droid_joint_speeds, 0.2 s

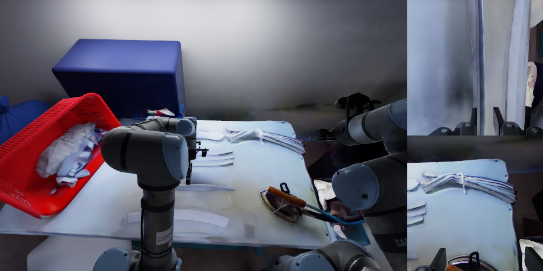R joints -73 -53 -113 -76 81 16, 373 -376 424, 48 -1 -88, -1 -100 0, 88. L joints -96 -125 -94 -103 85 86, 383 112 36, -79 0 -62, -62 0 79, 22. Camera -47 31 953, 62 1 -78, 3 -100 1

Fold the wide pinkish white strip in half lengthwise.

[0.00, 0.00, 0.00, 0.00, 0.00, 0.00, 0.00, 0.02, 0.49, -0.26, 0.34, 0.06, -0.04, 0.77]
